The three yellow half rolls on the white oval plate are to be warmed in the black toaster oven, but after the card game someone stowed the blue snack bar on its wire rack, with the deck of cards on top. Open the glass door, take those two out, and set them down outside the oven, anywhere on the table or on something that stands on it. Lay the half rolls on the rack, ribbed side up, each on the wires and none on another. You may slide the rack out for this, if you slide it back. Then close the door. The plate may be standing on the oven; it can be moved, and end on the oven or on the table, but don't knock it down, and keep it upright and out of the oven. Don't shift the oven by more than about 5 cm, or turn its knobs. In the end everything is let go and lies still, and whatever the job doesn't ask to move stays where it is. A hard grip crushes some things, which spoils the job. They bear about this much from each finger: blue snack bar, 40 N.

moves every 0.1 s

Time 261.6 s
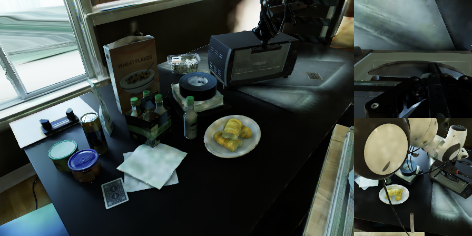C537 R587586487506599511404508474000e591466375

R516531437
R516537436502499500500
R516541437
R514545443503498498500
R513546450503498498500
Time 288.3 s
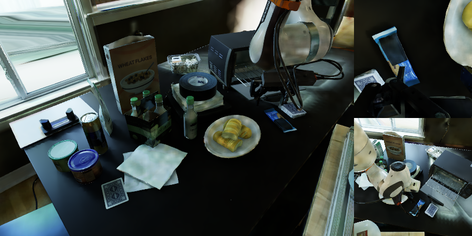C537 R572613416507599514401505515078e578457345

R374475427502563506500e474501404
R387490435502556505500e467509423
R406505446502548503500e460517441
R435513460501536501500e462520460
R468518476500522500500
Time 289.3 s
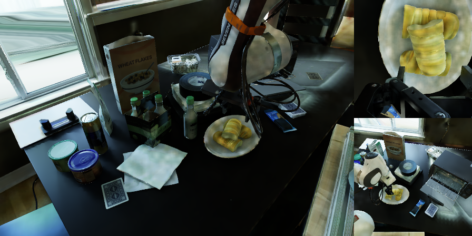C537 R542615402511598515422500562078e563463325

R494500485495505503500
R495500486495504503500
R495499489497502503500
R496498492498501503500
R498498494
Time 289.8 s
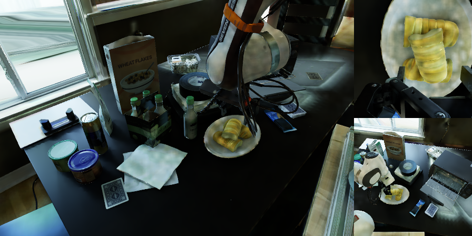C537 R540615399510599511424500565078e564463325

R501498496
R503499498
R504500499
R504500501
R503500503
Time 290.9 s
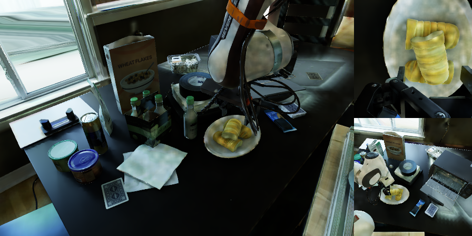C537 R541615398509599510424500565078e565462326

hold
hold
hold
R499504501500496499500
R497508501500492499500
R496512502500488499500
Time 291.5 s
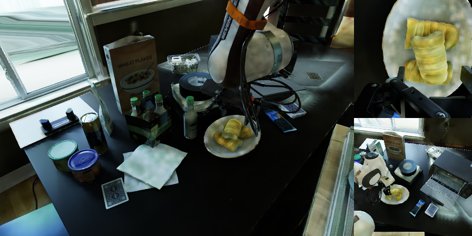C537 R540615398508599511421500561078e565462327

R495516502500485499500
R496518503500484500500
R496519503500484500500
R497523504500489500500
R498527504500493499500
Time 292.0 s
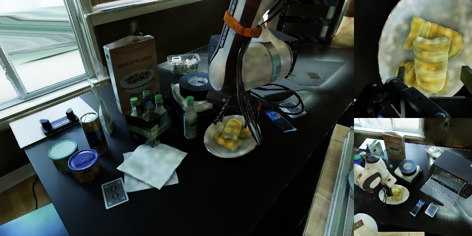C537 R540620398505599512411499545078e563463333

R498526504500497499500
R499525504
R498520503500500499460
R498515501500500499460
R497512500500501499460
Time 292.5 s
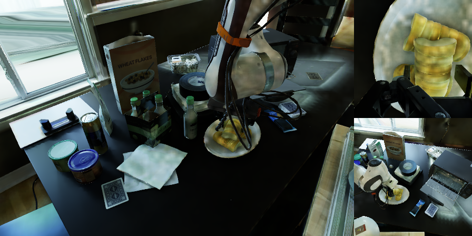C537 R540625400505599513410499543059e559467337

R497510499500501499460
R497508499500501499460
R498508499500501499460
R498496499500501499460
R498485498500501499460
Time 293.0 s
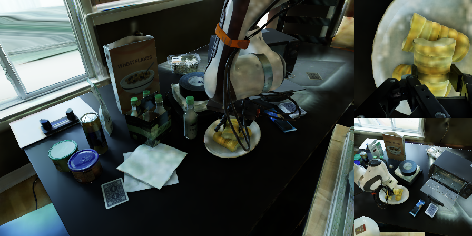C537 R540625400506599513410499543046e559467337

R505472507499499499460
R511463512498497500490
R528462528497494500490
R542464540496492501490
R553471551495488502490
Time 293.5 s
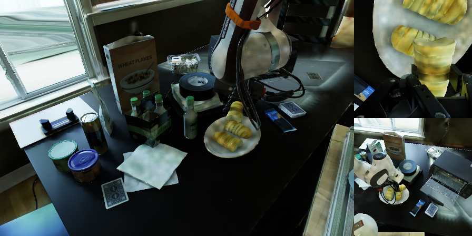C537 R547614414507598518407500536046e564463336

R558477557494485502490
R558483561494483502490
R554486564495481502490
R549490566496479502490
R547493566496478502490
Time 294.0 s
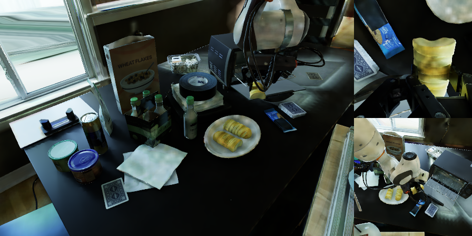C537 R571609440504599516401501515046e575462353

R546496568497478502490
R548500570497478501490
R549505572497479501490
R550509573497480500490e518528555
R549513573498481500490
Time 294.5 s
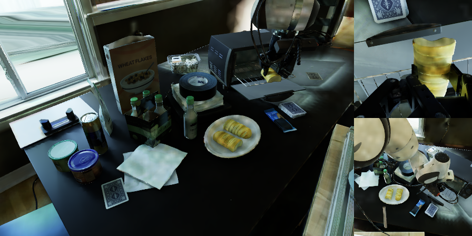C537 R592607466498599516401500489046e584466370

R548515573498483500490
R543517566497486499490
R537518560497488500490
R525520546497491500490
R515523535498494500490
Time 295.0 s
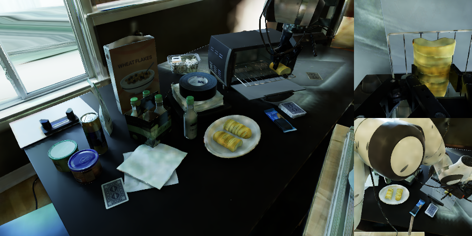C537 R609610488497599515403501474046e590477386

R505523521498496500490
R499522511498498500490
R495516505
R495509503
R495506502
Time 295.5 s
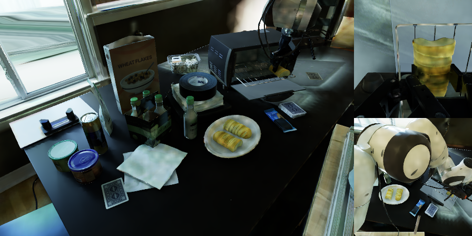C537 R611615492497599515404501472046e591482390

R496506501
R496506500
R497506500
R497506499
R498506499
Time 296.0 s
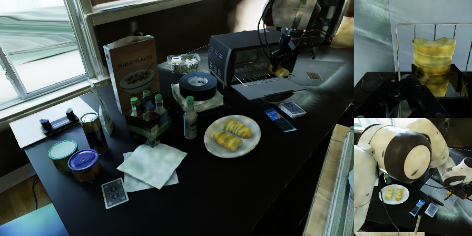C537 R610615492497599514404501472046e591482391

R498506499
R498506499
R498506499
R498506499
R498506499
R498506499
R498506499499499500517
R498506498499499500517
R498494498499499500517
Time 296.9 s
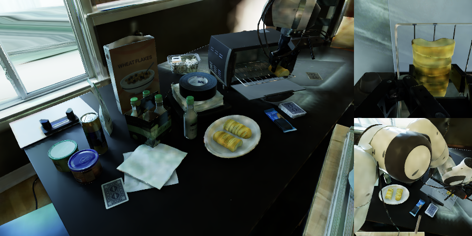C537 R610616492496599513404500472057e591482391

R499481499499500500510
R496467493
R494457486500500500500
R480456461500497499500
R468460436499495499500
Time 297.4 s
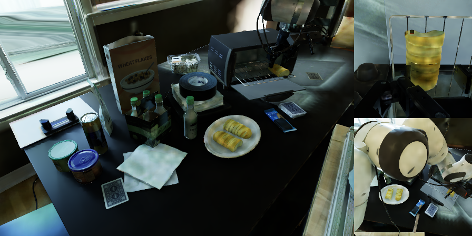C537 R606610491495599514405500469063e590479387

R457469414498492499500
R452476402498490499500
R451482397499489498500
R452486396499488498500
R453489398500487499500
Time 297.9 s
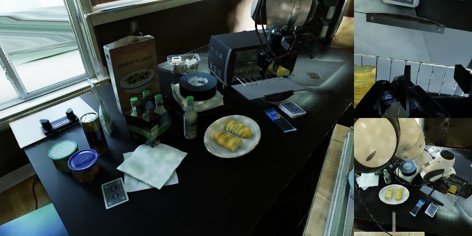C537 R586607463495599509411500455063e586465371

R453491400500486500500
R454494402500485500500
R452497404500485500500
R450500406501486501500
R449504408501487501500
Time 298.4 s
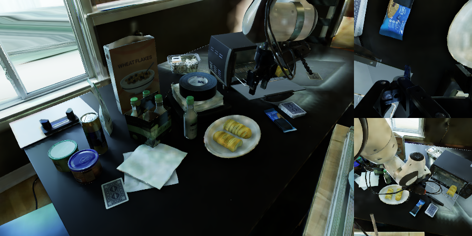C537 R566610431496600506421500439063e586458357

R451509414501488501500
R455513421501490501500
R466519439501493501500
R476523456501495502500
R490523477
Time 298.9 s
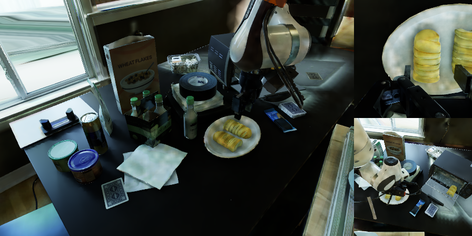C537 R548617406493600504429498430063e581458352

R501521492
R507513501
R506505505
R504499505
R502496503
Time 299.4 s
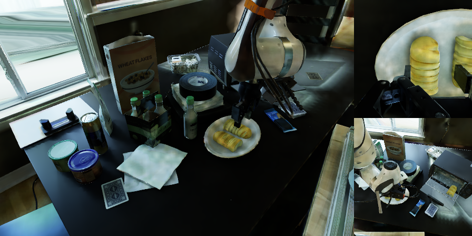C537 R549623405494600504430498429063e578461357

R502495501
R503495501
R503496500
R504496499
R504497497
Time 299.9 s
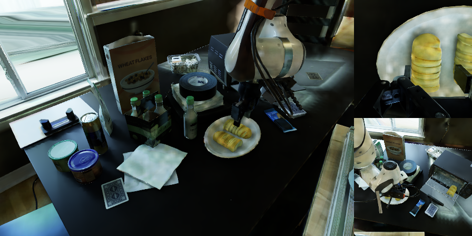C537 R549623406494600506430500429063e578461357

R503497497
R502496498
R500496499
R499496499
R499497499
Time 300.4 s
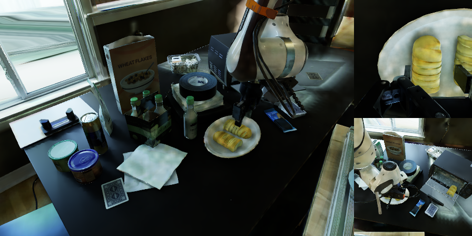C537 R550622405494600506430500429063e578461356

hold
hold
hold
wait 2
R501511502
R502520504
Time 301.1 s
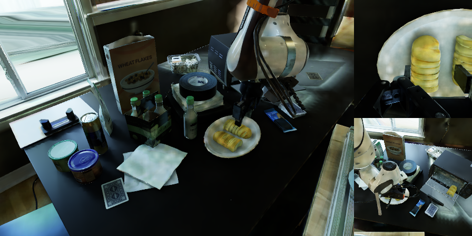C537 R550622405493600506430499429063e579461357

R502530506500499499500
R502539508
R499539509
R497537508
R496529508501500499460
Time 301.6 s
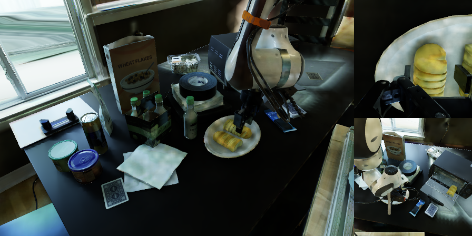C537 R551630405494600505431499428061e577466365

R495521508501500500460
R496515507501501500460
R496510506501501500460
R497497506501501500460
R497485506501501500460
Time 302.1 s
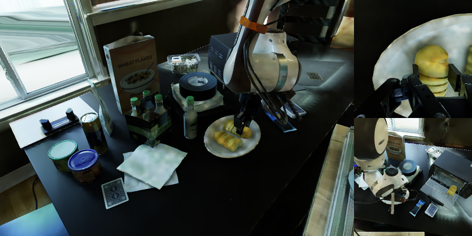C537 R551632406493600506431500428044e577467367

R503471515501502499460
R509458523500504500490
R520454542500508500490
R530454557499512501490
R540464570499515500490
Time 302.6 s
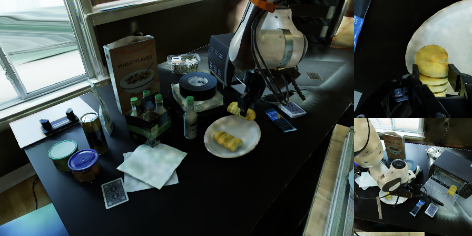C537 R557619419494600507426500433044e580461359

R545473579499517500490
R545483584499518499490
R544490587499518498490
R545497590499518497490
R546503593499518496490
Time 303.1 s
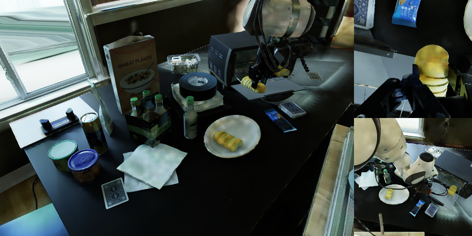C537 R574608448492599508413497451044e587461364

R546509594499517496490
R546513594498516495490
R541517586498513495490
R536519578498511496490
R526523561499508496490e494543544
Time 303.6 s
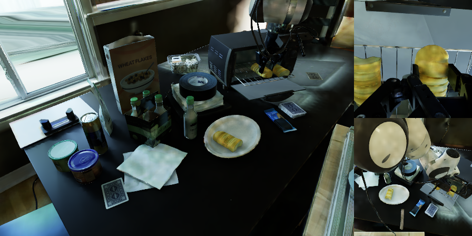C537 R589608476494599509406498466044e586471378

R518526547499505496490
R508528531499503497490
R502529519498502497490
R499523512499502498490
R499518509
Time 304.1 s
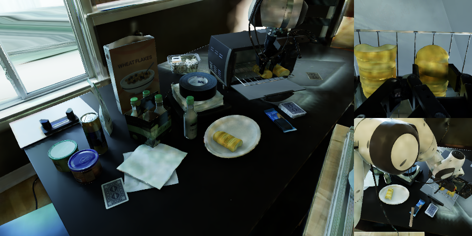C537 R592614484496600509405499469044e586478385

R500512508
R501510508
R501510508
R501510507
R501510507
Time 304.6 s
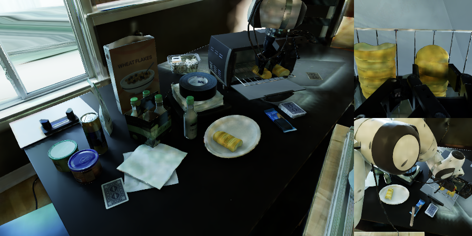C537 R592615485496600509405499470044e585479386

R501509505
R501507503
R501508501
R501508500
R501507500
R501507500
R501507500
R501507500
R501507500
R501507500
R501507500
R501507500499500499519
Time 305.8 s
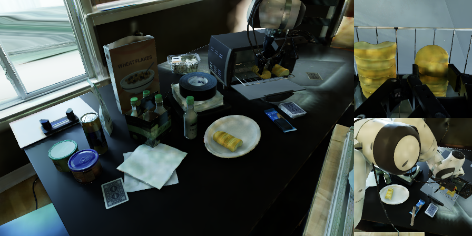C537 R592615486496600509405499470043e585480387

R501507500499500499519
R501497500499500499519
R501485500499500499512
R498471496
R496460491500498499500
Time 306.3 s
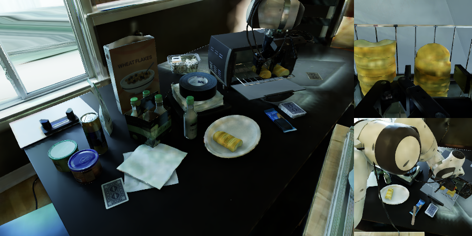C537 R592614487497600509404500471062e585480386

R485459468499496499500
R474462446499494499500
R463470423499492500500
R458477409499490500500
R457483403500488500500
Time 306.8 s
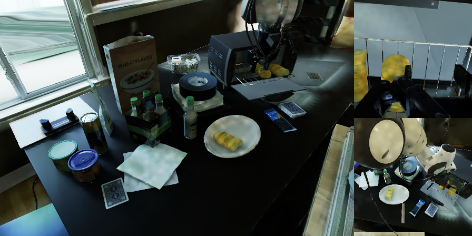C537 R579607472497600507407499463062e583470376

R459486401501486499500
R461489402501485500500
R461490403501485500500
R461492405501485501500
R460493407501485502500
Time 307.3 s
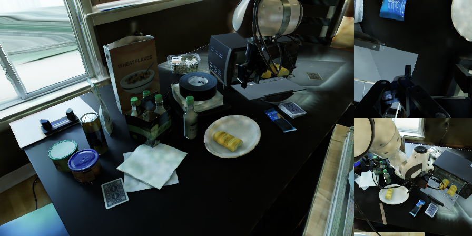C537 R562608442497600506415501448062e582461360

R459496407501485502500
R459498408501485502500
R459501410502485502500
R460503411502486502500
R464507419501488502500
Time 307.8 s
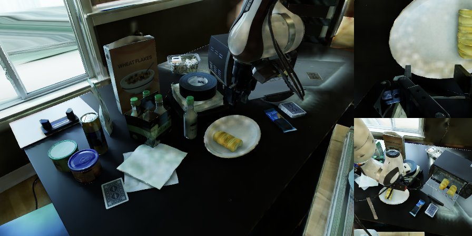C537 R545612411496600506425501434062e581457350

R468511426501490502500
R477516445501492502500
R485521461501495502500
R496521480501497501500
R503520493502497500500
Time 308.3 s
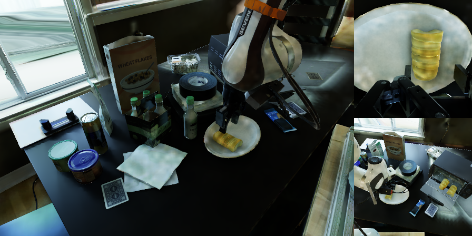C537 R535620393494600505430499429062e576459348

R506512501502497500500
R505504503
R503499502
R501496501
R501495500
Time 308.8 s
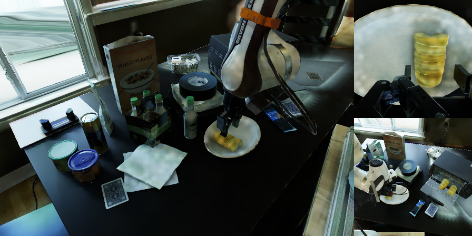C537 R536623394495600505430500428062e573461351

R502495500
R502496499
R503496498
R503496497
R503497497
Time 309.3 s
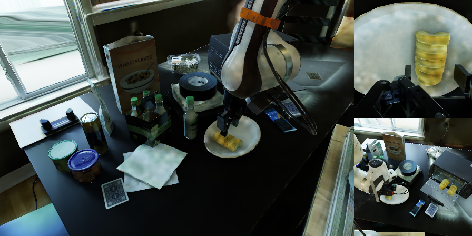C537 R536623394494600506432501427062e573461351

R502496497
R501496498
R500496499
R500497499
hold
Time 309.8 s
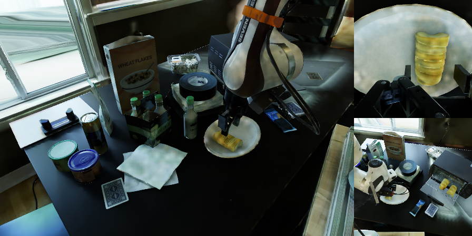C537 R536621394494600507432501427062e574460350

hold
hold
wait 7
R499512500499501500500
R497522499499502500500
R497533501
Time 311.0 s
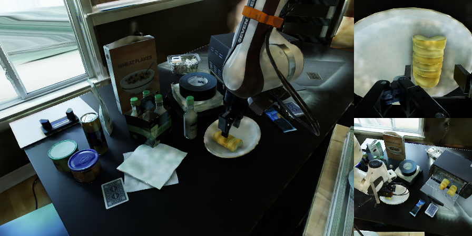C537 R536623392494600505431499428062e574461351

R496540506
R496539508
R495536509
R495527508501501500460
R494519508501501501460
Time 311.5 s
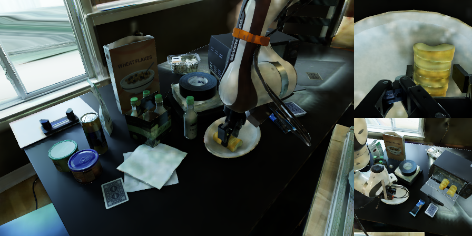C537 R537633392495600505430500428055e568468359

R494511507502501501460
R494507506502501501460
R495495506502501501460
R495484506501500501460
R504468512501502501460
